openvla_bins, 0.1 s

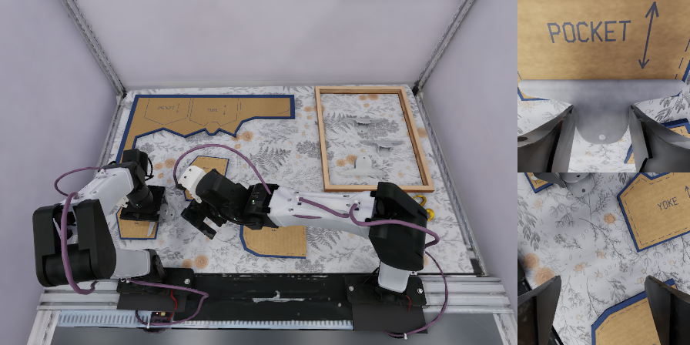R -130 98 778, -63 3 77, 47 -78 41, 87. L -297 120 897, -12 47 87, 5 -88 48, 51. Camera 855, -2 -49 -87

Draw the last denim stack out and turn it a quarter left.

128 128 128 128 128 128 255 128 128 128 128 128 128 206
